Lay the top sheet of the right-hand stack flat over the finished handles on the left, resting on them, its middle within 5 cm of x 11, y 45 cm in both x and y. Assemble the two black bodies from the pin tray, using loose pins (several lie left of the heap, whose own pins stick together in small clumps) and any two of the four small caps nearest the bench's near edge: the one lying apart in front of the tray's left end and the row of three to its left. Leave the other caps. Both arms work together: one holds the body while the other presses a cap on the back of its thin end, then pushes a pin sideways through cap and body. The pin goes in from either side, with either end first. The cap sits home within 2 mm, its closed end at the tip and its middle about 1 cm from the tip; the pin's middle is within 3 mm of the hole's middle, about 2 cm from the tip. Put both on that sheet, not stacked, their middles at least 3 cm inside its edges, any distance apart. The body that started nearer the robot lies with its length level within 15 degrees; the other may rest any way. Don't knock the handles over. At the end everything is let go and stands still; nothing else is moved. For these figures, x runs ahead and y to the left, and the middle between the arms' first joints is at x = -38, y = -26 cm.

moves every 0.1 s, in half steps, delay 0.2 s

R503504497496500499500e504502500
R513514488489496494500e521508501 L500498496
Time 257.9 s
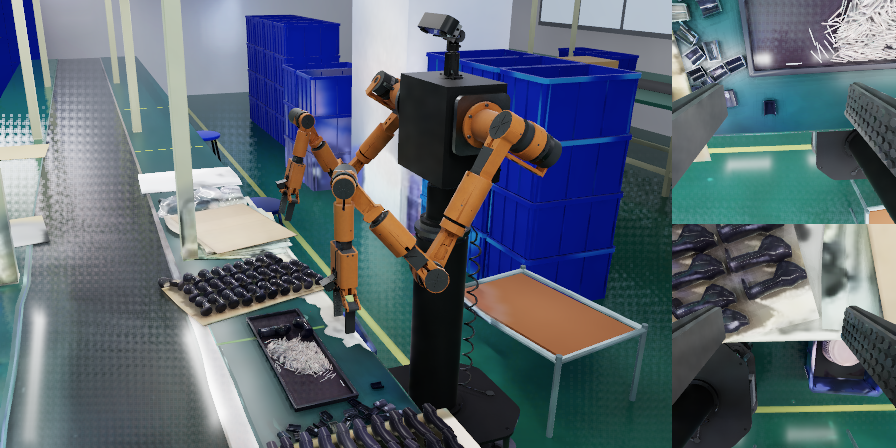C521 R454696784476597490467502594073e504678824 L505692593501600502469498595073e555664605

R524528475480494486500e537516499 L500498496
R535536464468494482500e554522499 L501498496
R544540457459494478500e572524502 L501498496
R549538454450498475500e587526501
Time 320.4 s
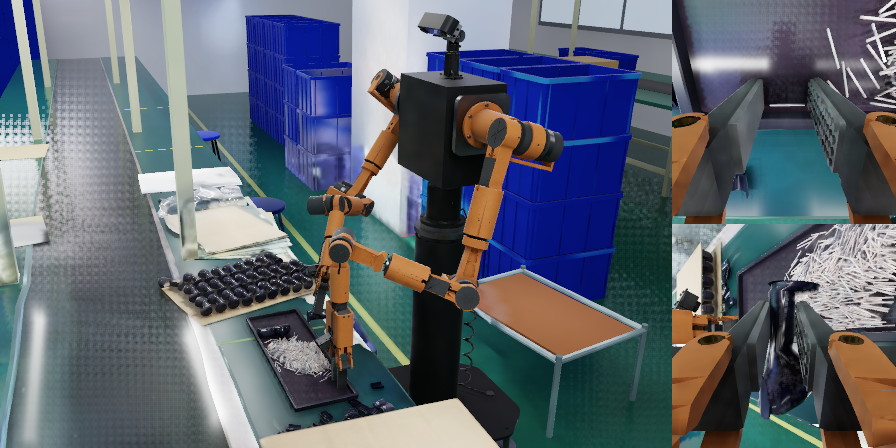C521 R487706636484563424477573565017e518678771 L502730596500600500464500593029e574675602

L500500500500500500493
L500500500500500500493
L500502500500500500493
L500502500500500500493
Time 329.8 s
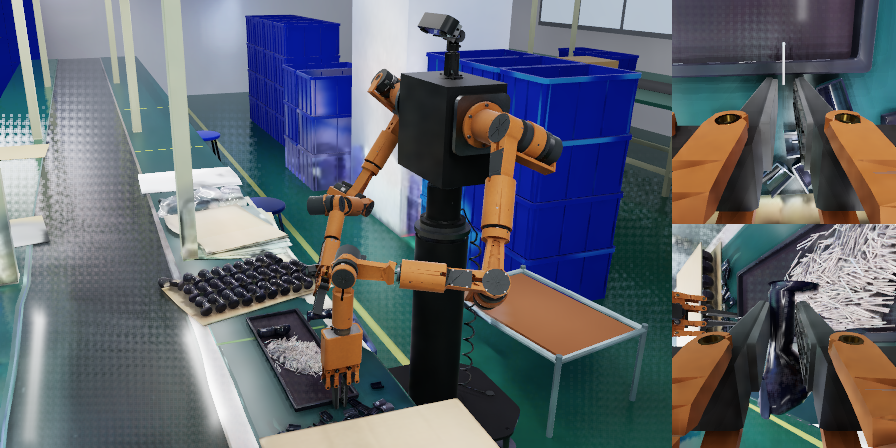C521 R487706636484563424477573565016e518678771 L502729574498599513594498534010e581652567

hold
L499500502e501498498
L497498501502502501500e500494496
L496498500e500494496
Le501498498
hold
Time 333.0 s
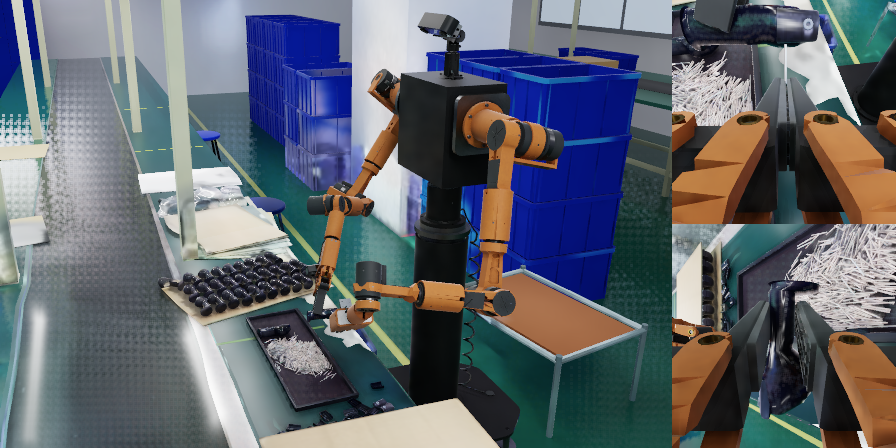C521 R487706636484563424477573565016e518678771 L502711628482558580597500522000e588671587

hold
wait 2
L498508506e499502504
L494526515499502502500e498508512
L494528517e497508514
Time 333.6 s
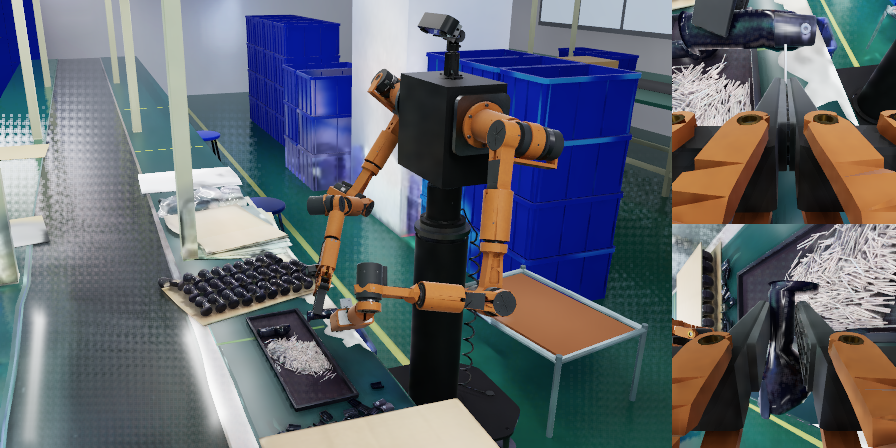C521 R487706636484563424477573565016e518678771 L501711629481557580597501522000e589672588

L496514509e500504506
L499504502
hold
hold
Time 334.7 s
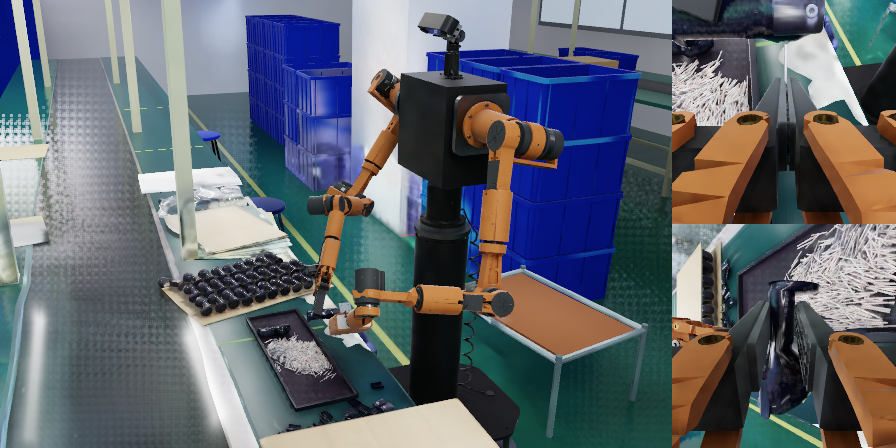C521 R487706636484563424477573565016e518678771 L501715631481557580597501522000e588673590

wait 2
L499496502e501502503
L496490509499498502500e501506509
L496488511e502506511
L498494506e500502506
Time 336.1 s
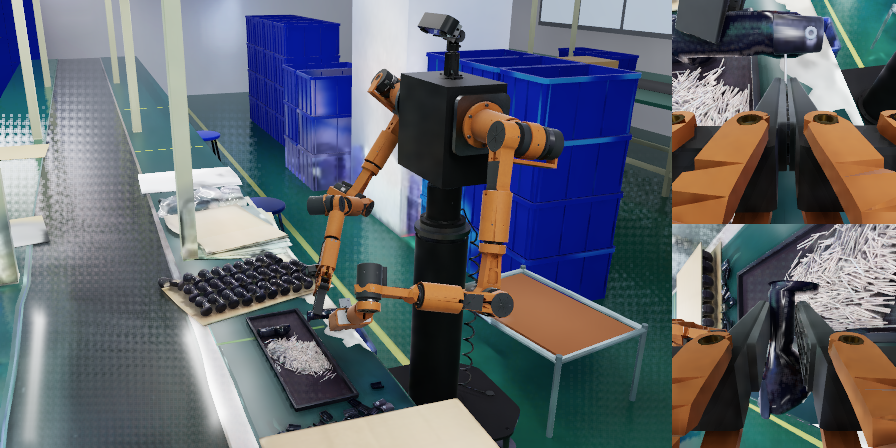C521 R487706636484563424477573565016e518678771 L500712633481558579597502522000e588674592

hold
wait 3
L501496503e497500501
L499490508499502497500e493500502
L498490510e490498503
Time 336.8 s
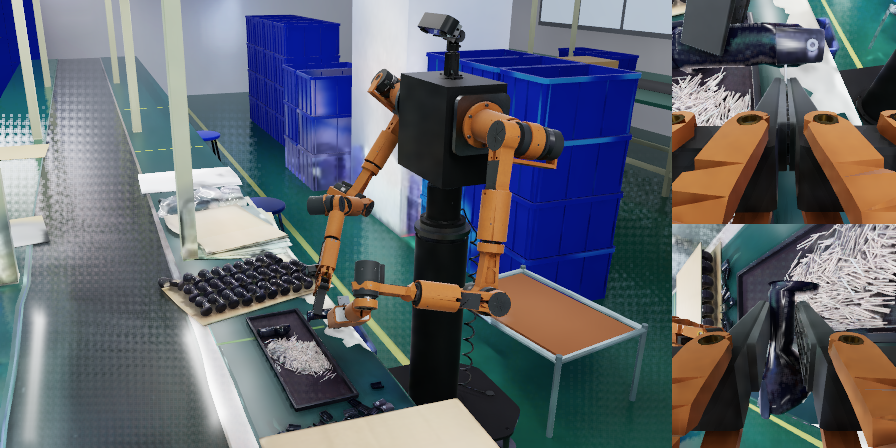C521 R487706636484563424477573565016e518678771 L500711633481558579598502522000e587674592

L500494506e497500501
hold
hold
hold
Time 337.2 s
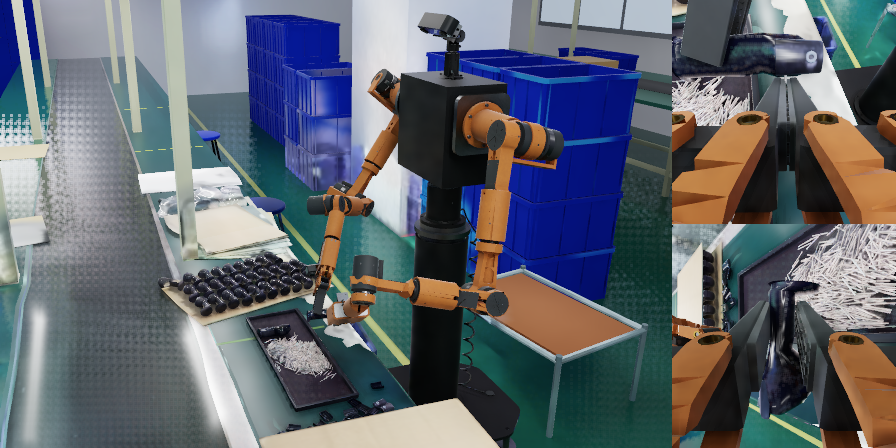C521 R487706636484562424477573564016e518678771 L500710634482559579598501521000e586674592

hold
L500500500500500500514
L500500500500500500509
L500500500500500500507
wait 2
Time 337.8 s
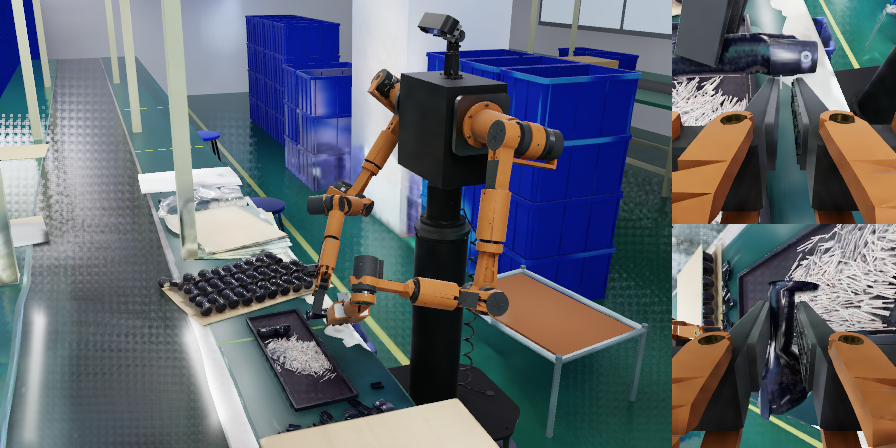C521 R487706636483562424477573565016e518678771 L500710635483558579598501521008e586674592

hold
L502506490
L503512480
L504510484
L507486477
L510466463
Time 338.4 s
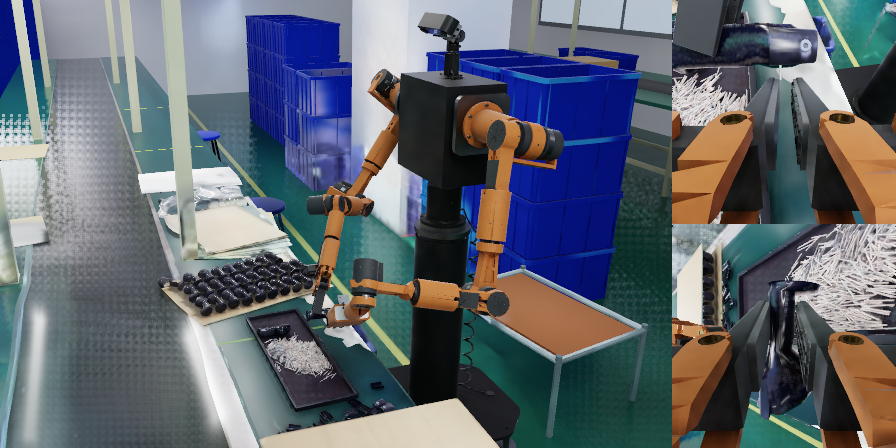C521 R487706636483562424477573564016e518678771 L500711633483558580598501520008e586673591

L505480474507474464500
L500496494515446427500
L500500500517442421540
L502500501519442422540
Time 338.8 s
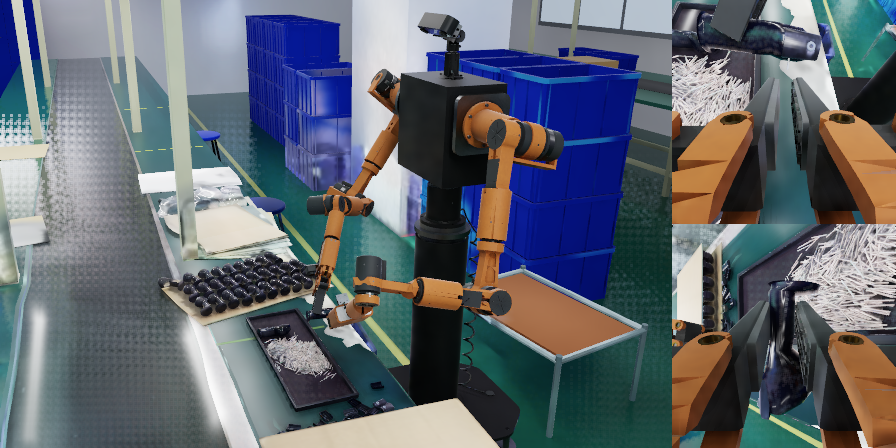C521 R487706636483562424477573564016e518678771 L501707628483558579587472540008e586672589

L500500500517442421536
L500500500517442421517
L500500500517442421506
L502502501517442421500
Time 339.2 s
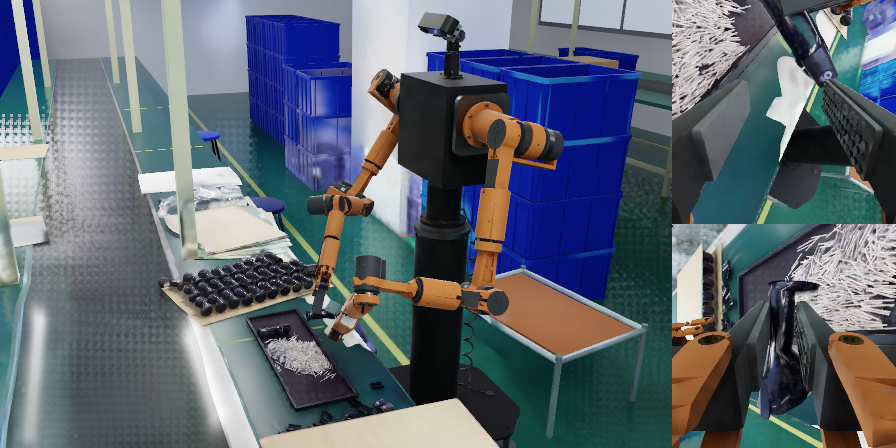C521 R487706636483562424477573564016e518678771 L501707628483558579528426561053e585673591

L496476526495468457500
L491454552472494489500
L494470534482500497500
L499492508
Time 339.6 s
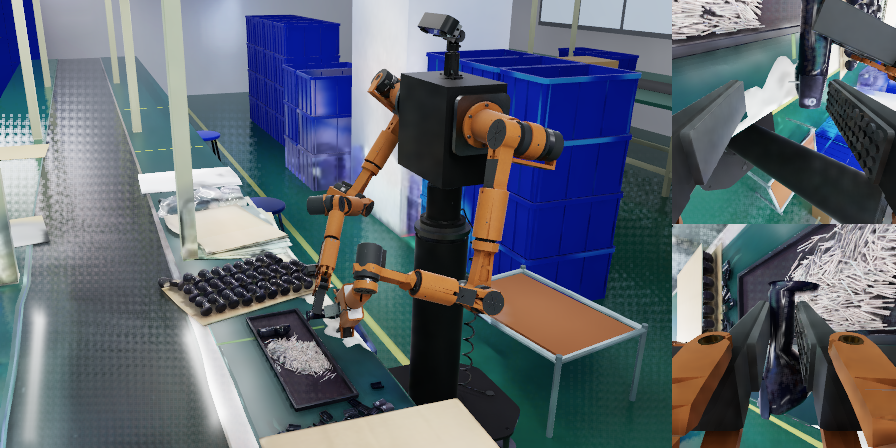C521 R487706636483562424477573564016e518678771 L500702633484567572483426565053e583674594

hold
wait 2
L497518514e503506510
L495550541e508518531
L497554548e510520536
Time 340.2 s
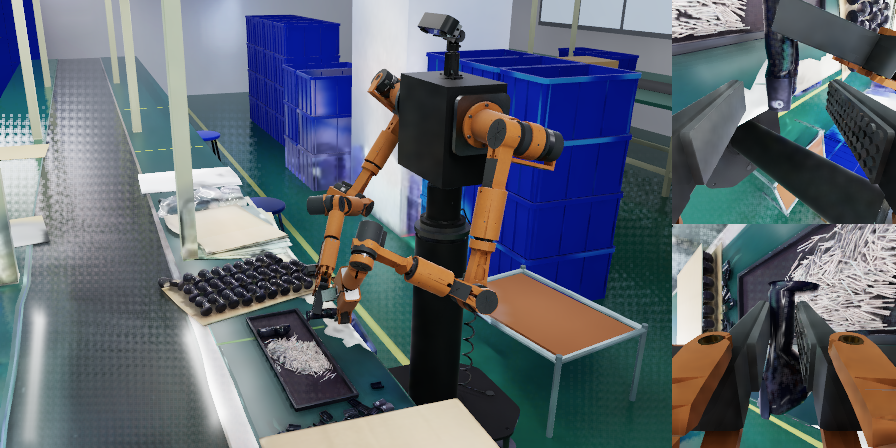C521 R487706636483562424477573564016e518678771 L500702635484569571484427567053e581675597

L500526523e504510519
L500504504
hold
hold
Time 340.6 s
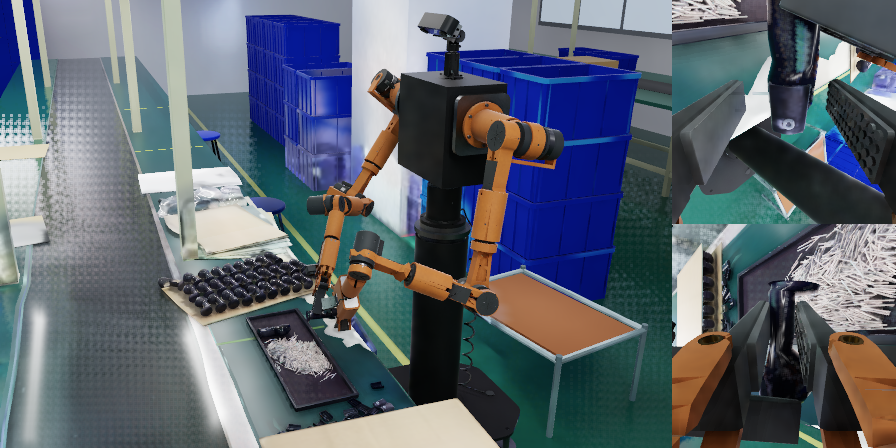C521 R487706636483562424477573564016e518678771 L500709642484568571484427566053e583677601

hold
L498500499501500498460
L500502500501500498460
L500500500500500500471
L500500500500500500489
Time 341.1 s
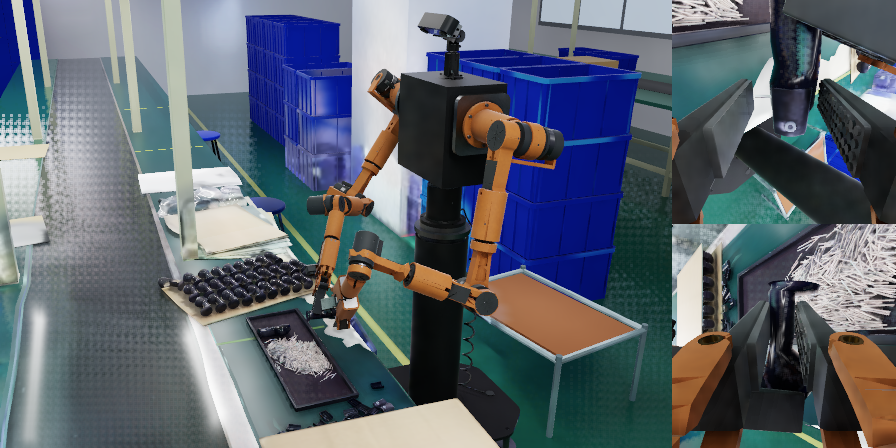C521 R487706636483563424477573565016e518678771 L499709642484568572484427566026e583677601

L500500500500500500489
L500502500500500500489
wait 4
R500500500500500500515
R500500500500500500515
R500500500500500500514
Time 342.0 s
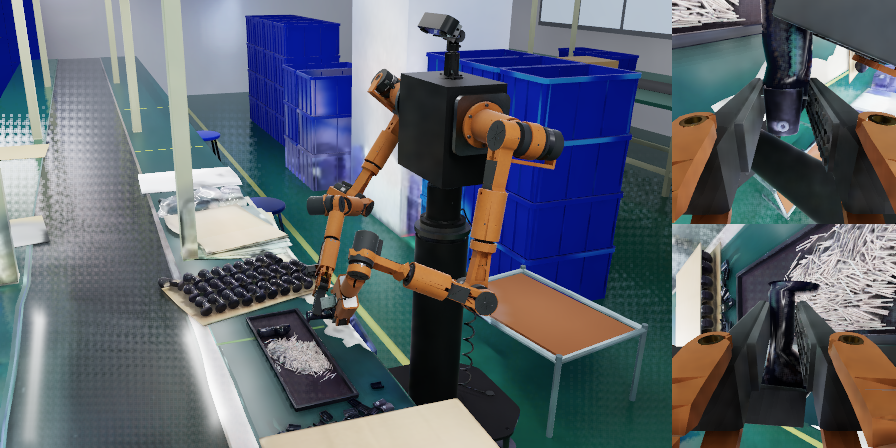C521 R487706636483563424477573565017e518678771 L499709642484568572485427566026e582677601

hold
hold
hold
hold
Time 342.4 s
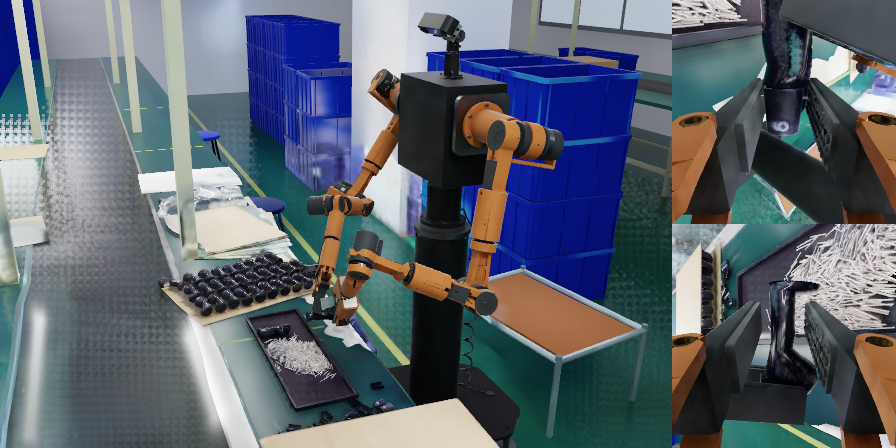C521 R487706636483563424477573565029e518678773 L499709642484568571484427566026e583677601

R507470537
R517440573
R508460546
R500498513
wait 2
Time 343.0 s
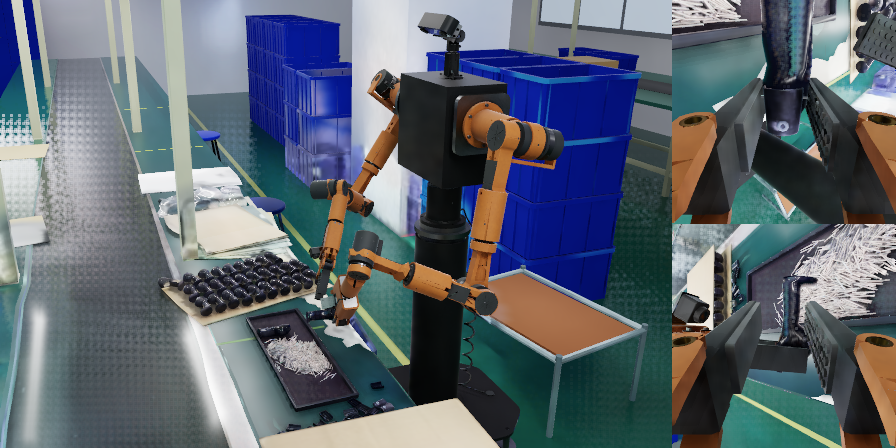C521 R489697644484562423477573564029e518680776 L499709642484568571484427566026e582677600

L500510472490502498490e496492483
L505532395464504493490e485468443
L512544293435504486490e478438400
L523524201412500479490e478406372
L540474134398494474490e485380360
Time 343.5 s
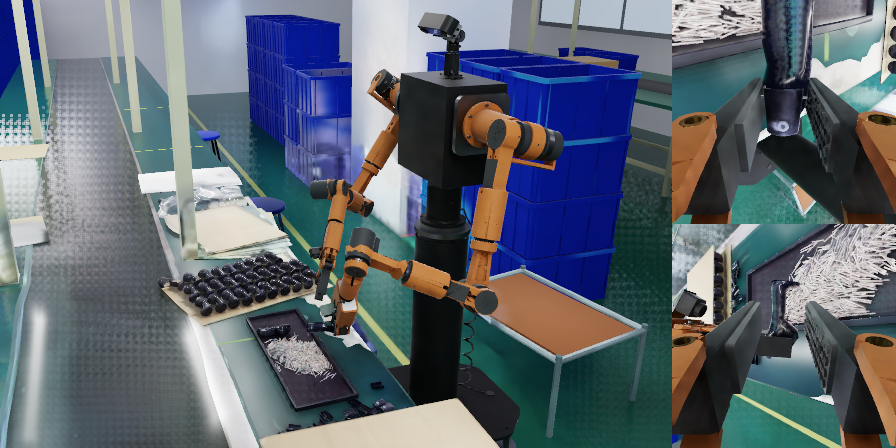C521 R489697644484562423477573564029e518680776 L501716619490585552482447583026e581670589

L525466281441494486490e494426421
L538428281443490487490e504420427
L570382206420484478490e511390410
L547412314451488488490e508430445
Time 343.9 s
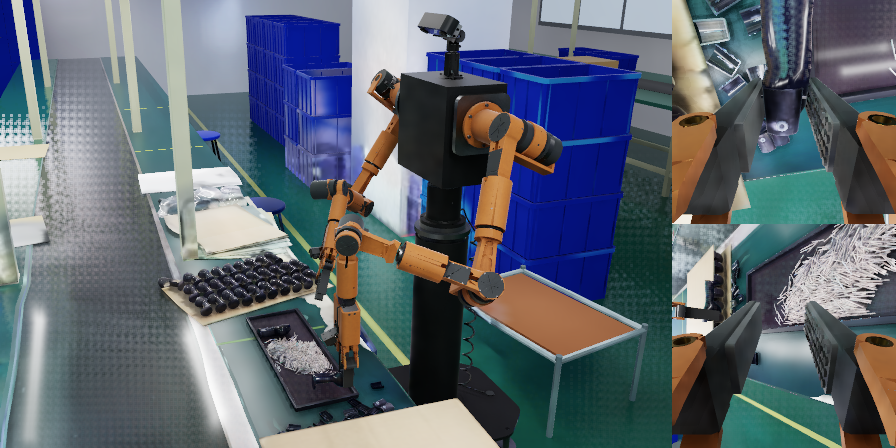C521 R489697644484562423477573564029e518680776 L509709560503600497475504597026e578651568

L541418370465490491490e510444463
L543424381466490489490e510448467
L523458440482494496490e506474483
L503494493
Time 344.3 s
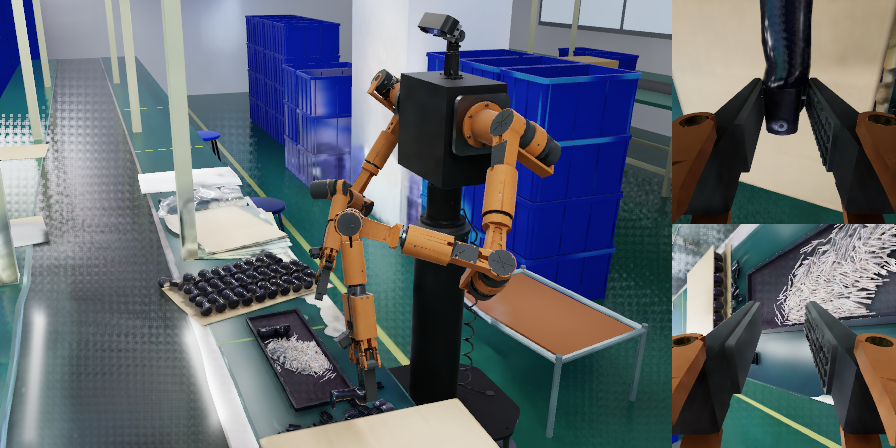C521 R489697644484562423477573564029e518680776 L518691525513593466469537588026e580639558

L500500500
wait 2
L498530499e504512506
L494596498e511538517
L500644500e518556526
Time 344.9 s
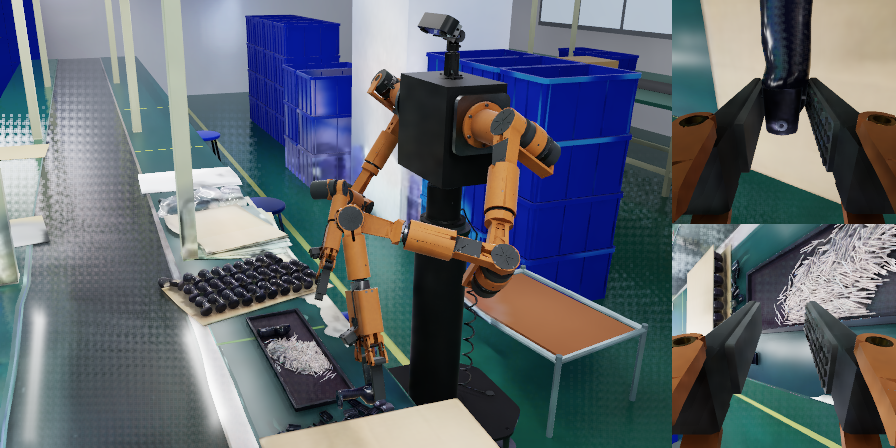C521 R489697644484562423477573564029e518680776 L519690521515591462468541585026e581638557

L506618502e518546522
L506552502e509520510
L501510503
hold
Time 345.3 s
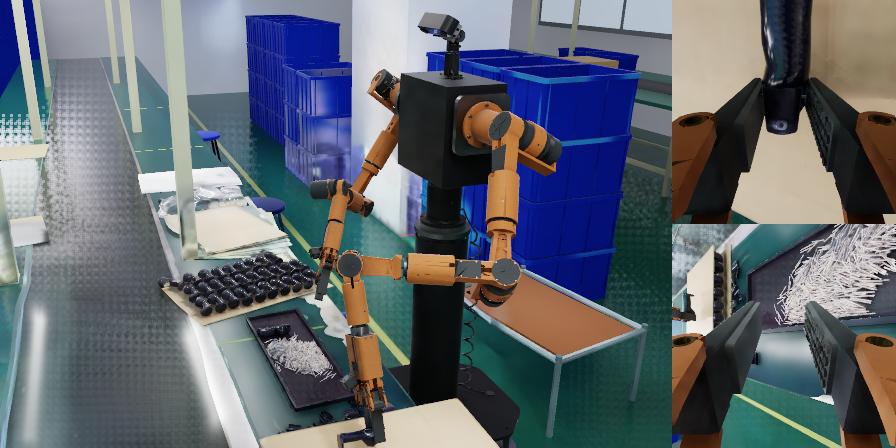C521 R489697644484562423477573564029e518680776 L520713521516591462468541586026e583645560

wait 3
L500502500
L500506500
L500506500
L500504500
L500504500
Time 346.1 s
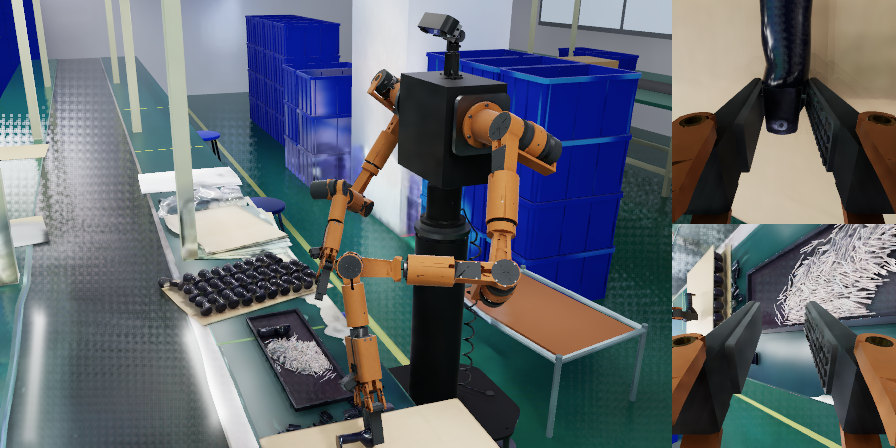C521 R489697644484562423477573564029e518680776 L520713521515591462468541586026e583645560

hold
L500504500
L500506500
L500506500
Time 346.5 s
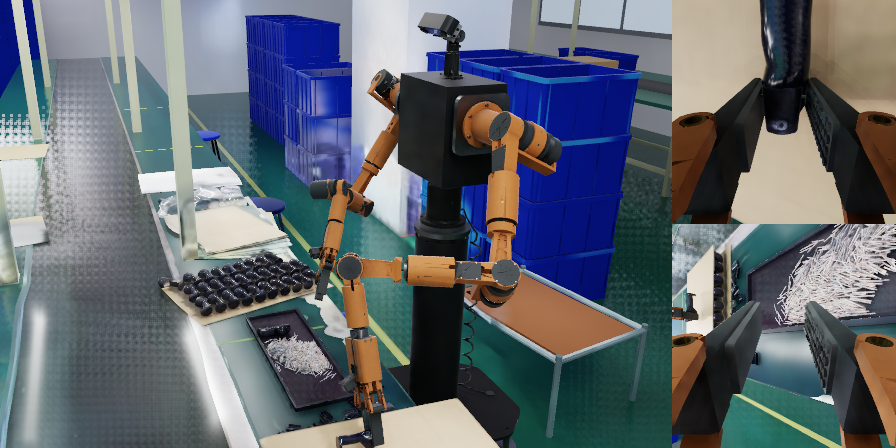C521 R489697644484562423477573564030e518680776 L520713521515591462468541586026e584645561

L500504500
L500504500
L500506500
L500506500
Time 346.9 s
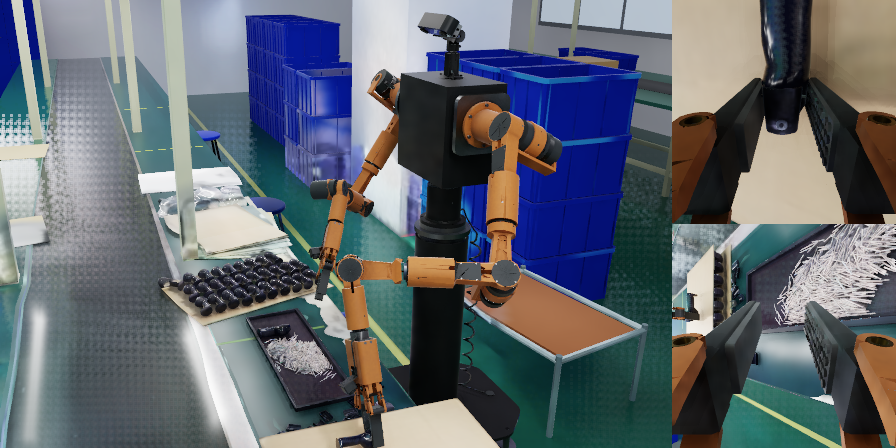C521 R489697644484562423477573564030e518680776 L520714521515591462468541585026e584645561

L500504500
L500504500
L500506500
L500506500
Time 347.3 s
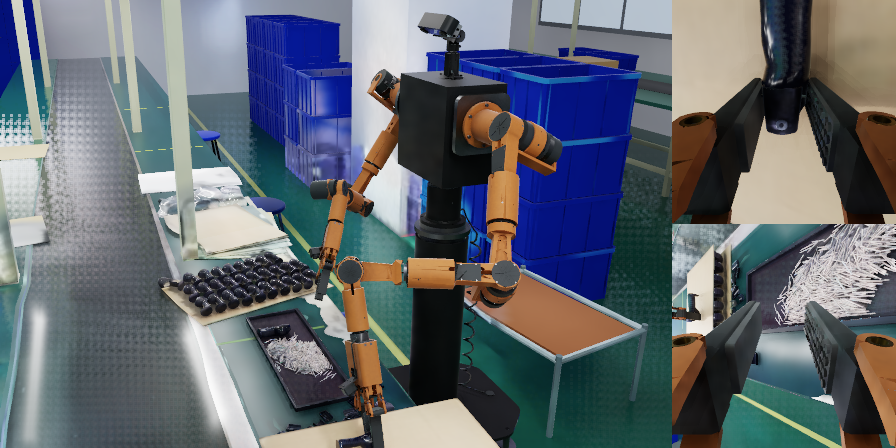C521 R489697644484562423477573564030e518680776 L520715521515591462468541585026e584646561

L500506500
L500504500
L500500500
hold
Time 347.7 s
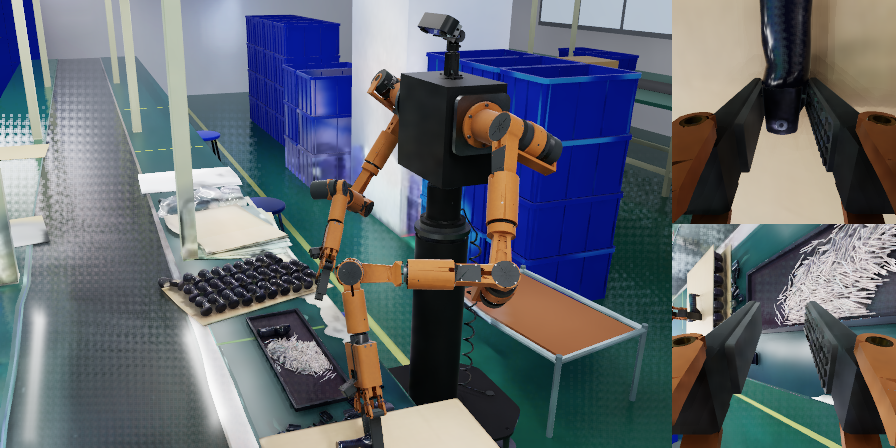C521 R489697644484562423477573564030e518680776 L520716521515591462468541585026e584646561

hold
hold
L500500500
L500498500
L500498500500500500516
L500500500500500500516
L500500500500500500513
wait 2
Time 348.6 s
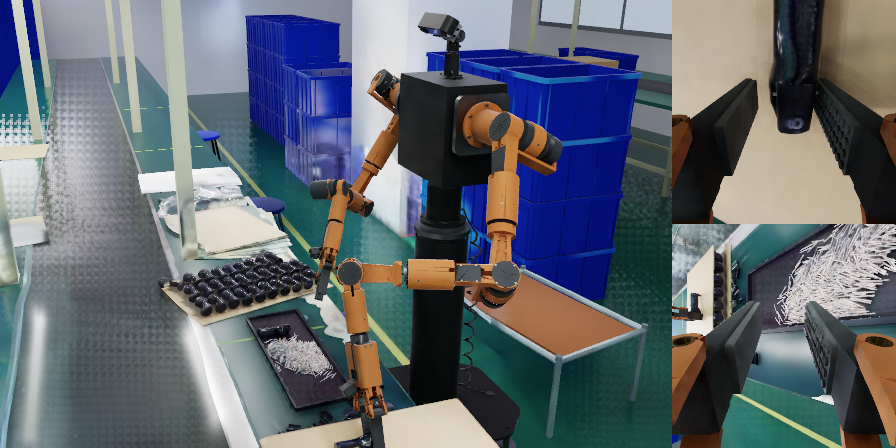C521 R489697644484562423477573564030e518680776 L520716521515591462468541585040e584646561

hold
hold
L494462515
L489426530
L480420546500500500492
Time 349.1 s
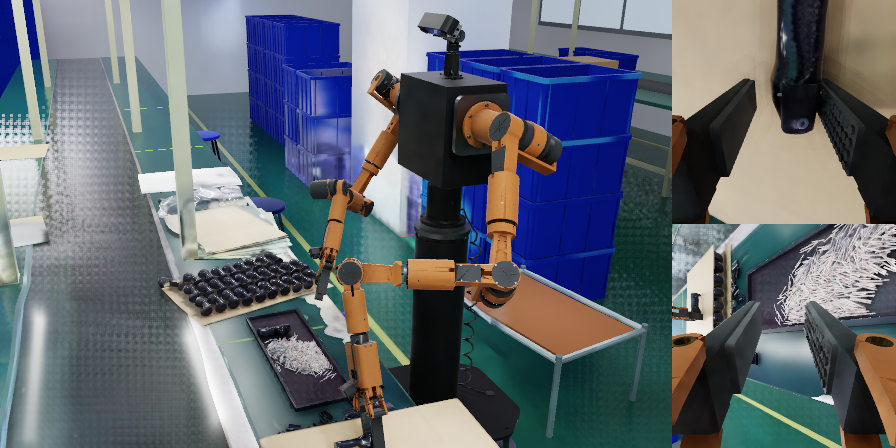C521 R489697644484562423477573564030e518680776 L520714522516591462468541585040e582645561

L477426560500500500492
L484458537500502500494
L495490507
hold
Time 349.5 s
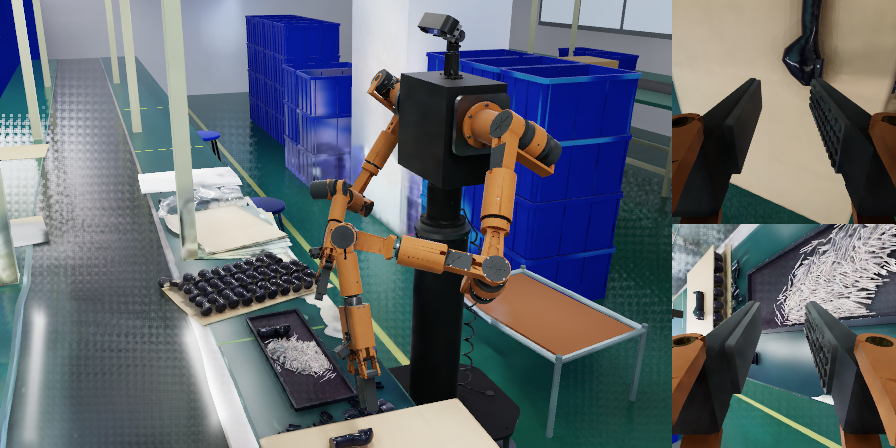C521 R489697644484562423477573564030e518680776 L515699531514591462468541585032e578643561

hold
hold
hold
R496506499502500501500e497498497
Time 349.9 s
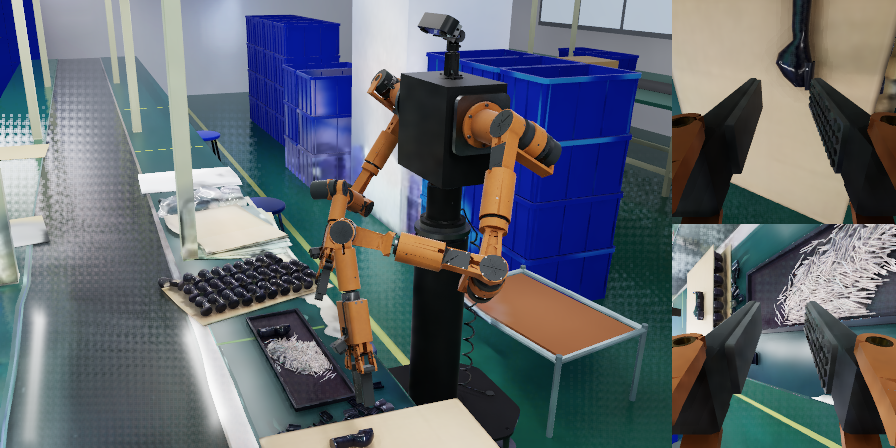C521 R489697644484562423477573564030e518679776 L515699531514591462468541585032e577643561

R485522494509498504500e482488485
R469538491519496505500e463474469
R454548491528494506500e449460455
R440554494533494508500e441448448
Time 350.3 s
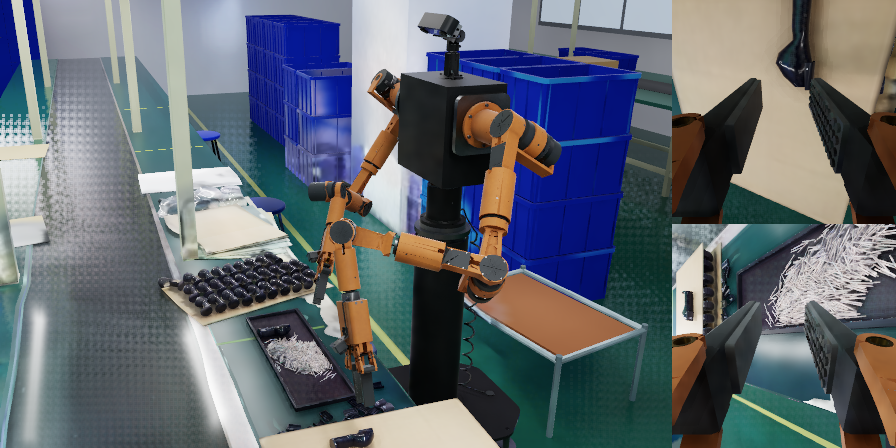C521 R486703644484568428475568569030e513676773 L515699531514591462468541585032e577643561

R426548502535494509500e436438444
R415538515537496510500e438432444
R410530524538500512500e444428445
R412514529534502511500e453430450
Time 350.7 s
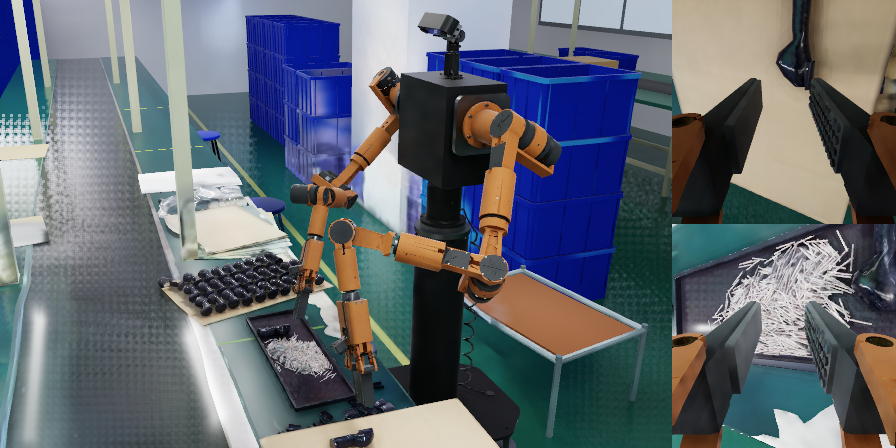C521 R470715646481583448468545584030e502665762 L515699531514591462468541585032e577643561

R422504532529502509500e462438460
R437496530522502508500e472450472
R463494518513502505500e485470484
R487496506e494488493
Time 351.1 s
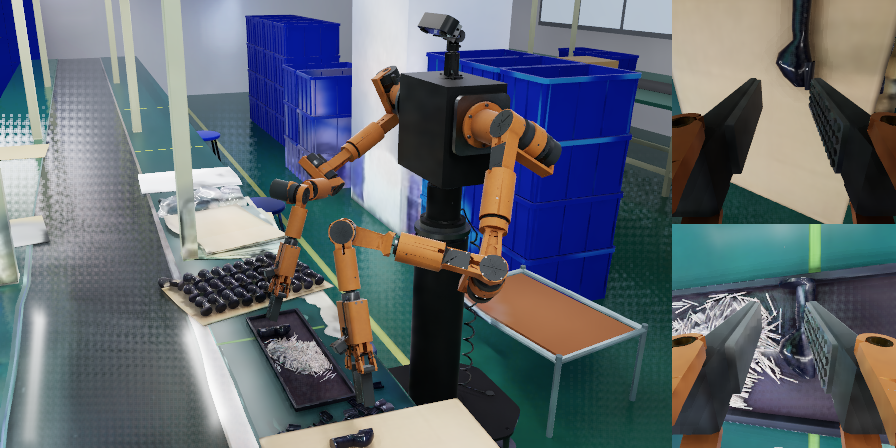C521 R454717652474591468467522592030e493653754 L515699531514591462468541585032e577643561

hold
hold
hold
hold
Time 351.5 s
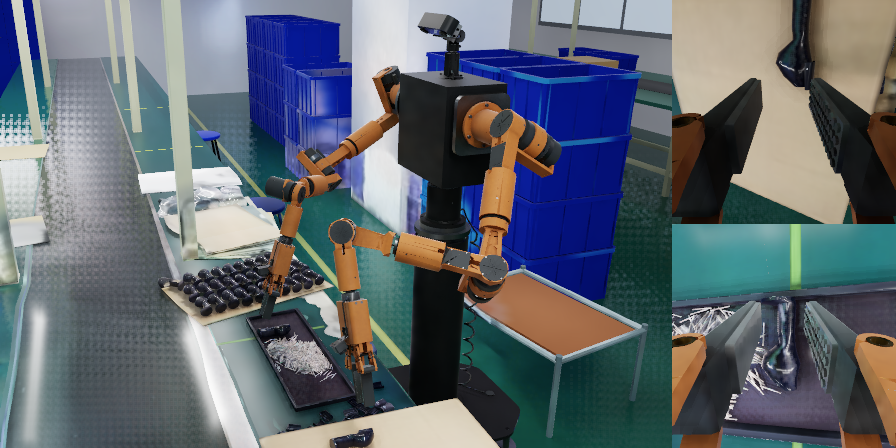C521 R452716653473592470467520592030e492650752 L515699531514591462468541585032e577643561

R501512496e503502499
R503532493498502499500e508504497
R503534493e510506497
R501516496e506502496
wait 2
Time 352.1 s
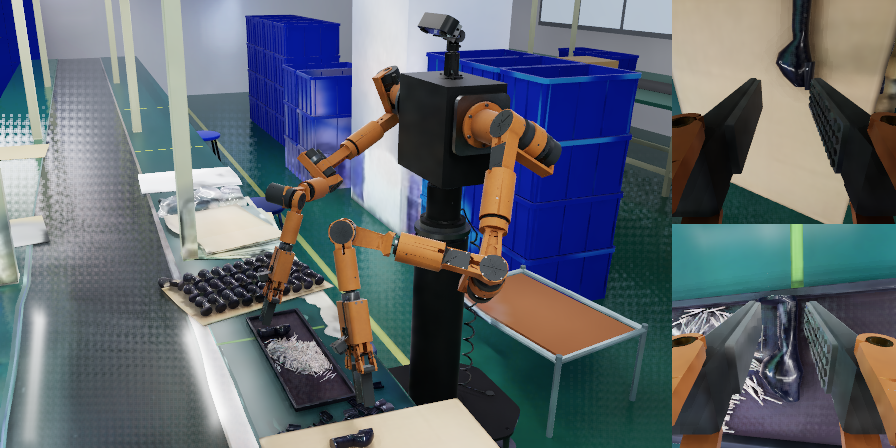C521 R452721652473592470468521592030e493650752 L515699531515591462468541585032e577643561

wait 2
R500502500
R500504500
R500506500
R500504500
R500504500
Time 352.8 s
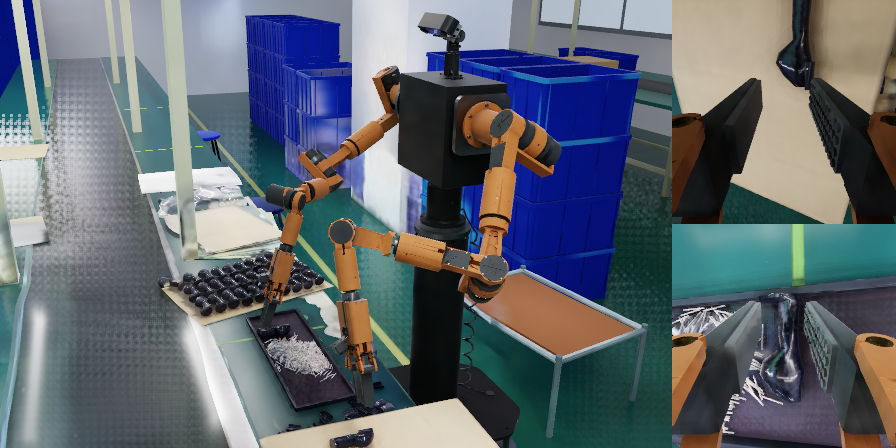C521 R452722652473592470468521592030e493651752 L515699531515591462468541585032e577643561

R500506500
R500506500
R500504500e513506494
R500504500e515506495
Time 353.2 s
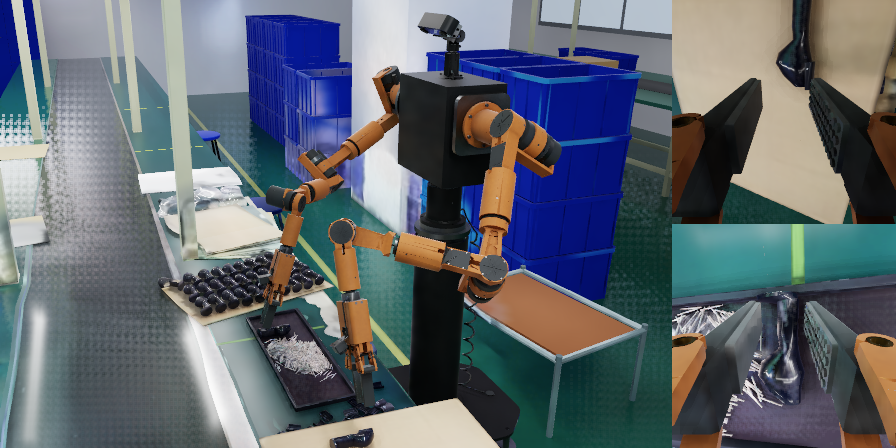C521 R452722652473592470468521592030e494651752 L515699531515591462468541585032e577643561

R503506499
R500504500
R500504500
R500506500
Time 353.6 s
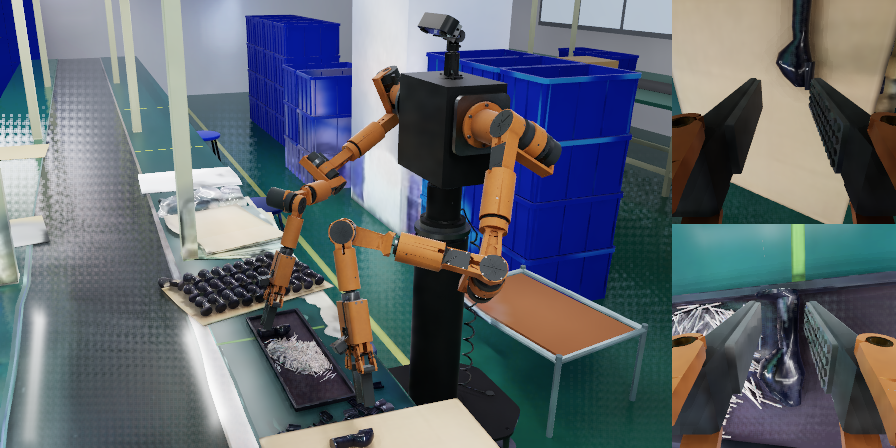C521 R453723652473592470468521592030e495652751 L515699531515591462468541585032e577643561

R500504500
R498504499
hold
R500502500
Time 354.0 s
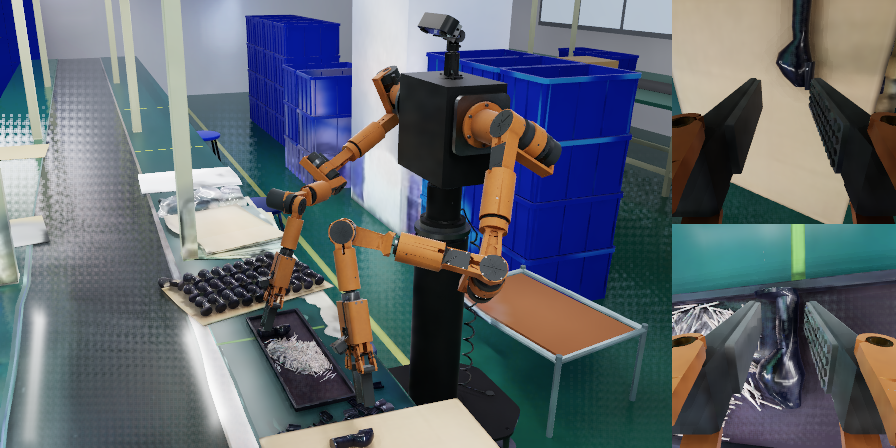C521 R453725652474592470468521592030e496652751 L515699531515591462468541585032e577643561

R500504500
R500504500
hold
R500504500e510504495
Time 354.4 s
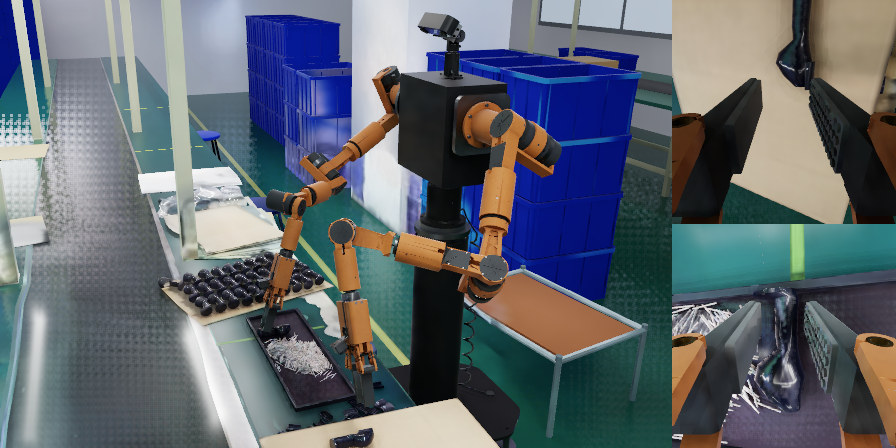C521 R453725652473592470468521592030e496652751 L515699531515591462468541585032e577643561

R500506500e512504496
R503506499
hold
R500502500
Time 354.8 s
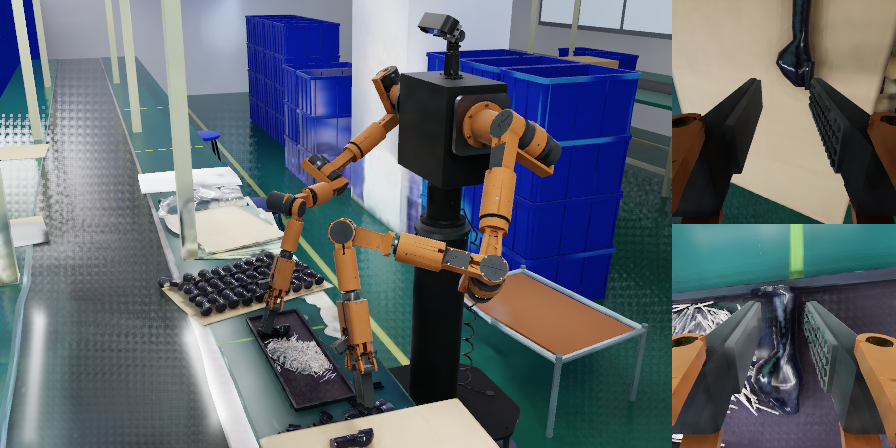C521 R453726652473592470468521592030e497653751 L515699531515591462468541585032e577643561

R500504500
R500504500
hold
R500504500
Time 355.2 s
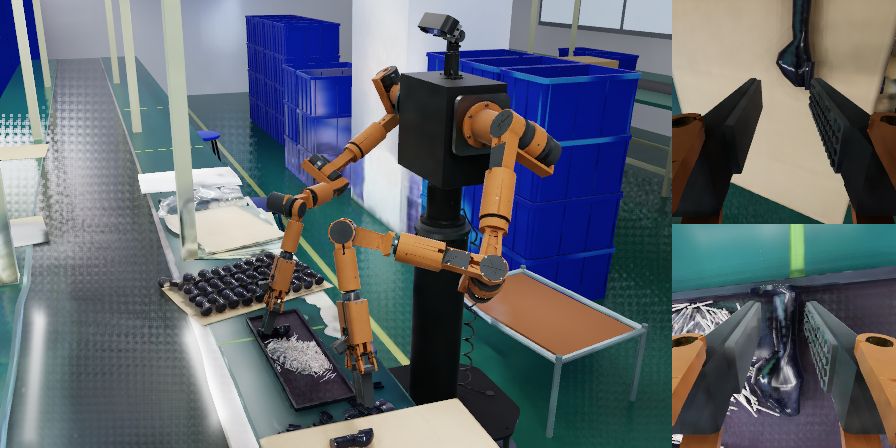C521 R453727652473592470468521592030e497653750 L515699531515591462468541585032e577643561

R500506500
R500506500
hold
hold
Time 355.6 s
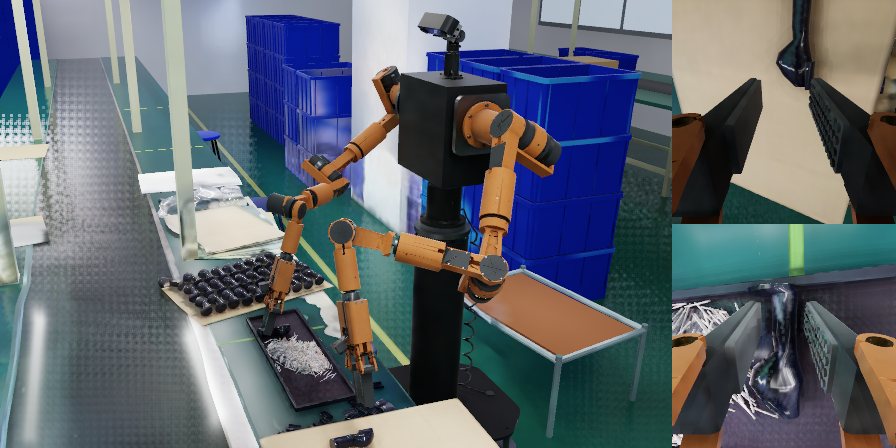C521 R453728652473592470468521592030e498653750 L515699531515591462468541585032e577643561

R500504500
R500506500
hold
R500502500
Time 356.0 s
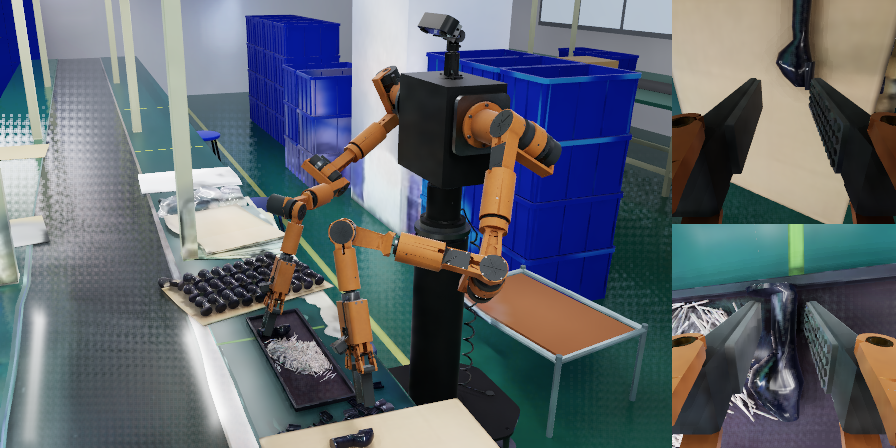C521 R453728652473592470468521592030e498653750 L515699531515591462468541585032e577643561

R500504500
R500506500
R500504500
hold
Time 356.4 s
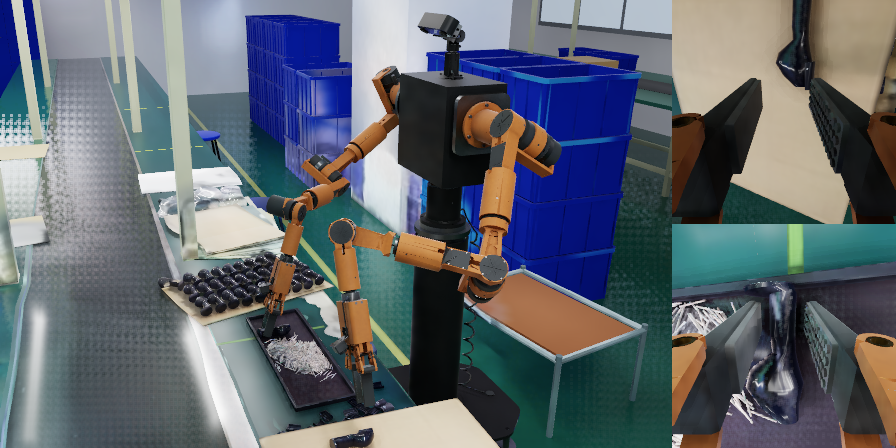C521 R453729651473592470468521592030e498653750 L515699531515591462468541585032e577643561

hold
R500498500
R501496503
hold
hold
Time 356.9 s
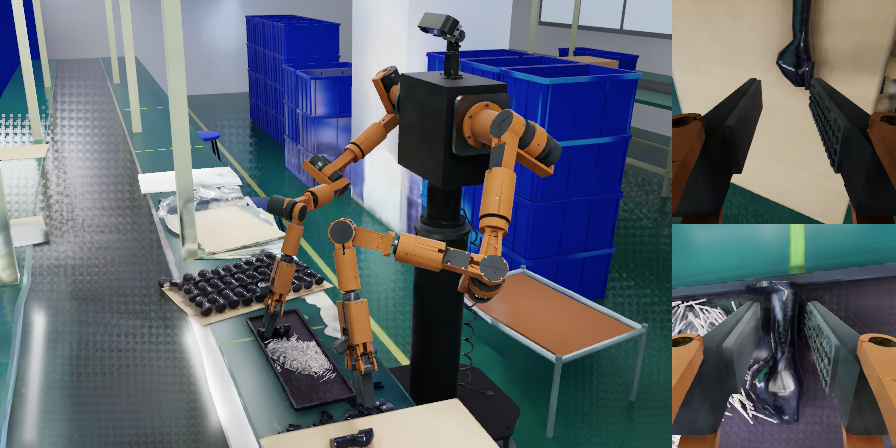C521 R453729651473591470468521592031e498653750 L515699531515591462468541585032e577643561

R500498500
R500498500500500500469
R500500500500500500469
R500500500500500500482
